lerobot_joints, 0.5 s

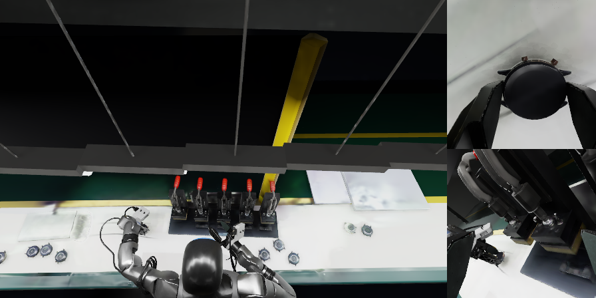R joints -3 -44 31 -47 72 -1 -13, 235 -22 186, 75 66 -2, 49 -56 -67, 81. L joints -44 69 -27 29 -5 50 -66, 270 334 31, 14 -13 -98, -53 -85 4, 50. Camera -84 -42 1213, 57 -1 -82, -1 -100 1
{"right_j1.pos": -2.9, "right_j2.pos": -43.8, "right_j3.pos": 31.2, "right_j4.pos": -46.8, "right_j5.pos": 72.5, "right_j6.pos": -1.4, "right_j7.pos": -13.3, "right_grip.pos": 99, "left_j1.pos": -43.8, "left_j2.pos": 68.9, "left_j3.pos": -26.9, "left_j4.pos": 28.9, "left_j5.pos": -4.7, "left_j6.pos": 49.6, "left_j7.pos": -66.2, "left_grip.pos": 61}

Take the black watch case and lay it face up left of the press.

{"right_j1.pos": -2.9, "right_j2.pos": -43.8, "right_j3.pos": 31.2, "right_j4.pos": -46.8, "right_j5.pos": 72.5, "right_j6.pos": -1.4, "right_j7.pos": -13.3, "right_grip.pos": 99, "left_j1.pos": -45.7, "left_j2.pos": 67.8, "left_j3.pos": -28.8, "left_j4.pos": 34.0, "left_j5.pos": -2.3, "left_j6.pos": 48.0, "left_j7.pos": -66.1, "left_grip.pos": 48}
